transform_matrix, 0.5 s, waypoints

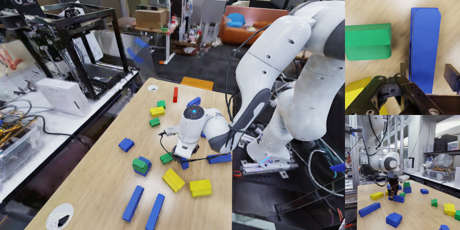R 427 142 23, 0 -1 -100, -83 -56 0, 58. Camera 452 489 696, 10 -69 -72, -98 -18 4
matrix: 0.563 -0.826 0.003 0.427 -0.826 -0.563 -0.009 0.142 0.009 0.003 -1.000 0.023; gripper: 0.058

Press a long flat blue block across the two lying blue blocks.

matrix: 0.561 -0.828 0.004 0.433 -0.828 -0.561 -0.002 0.144 0.004 -0.002 -1.000 0.018; gripper: 0.057
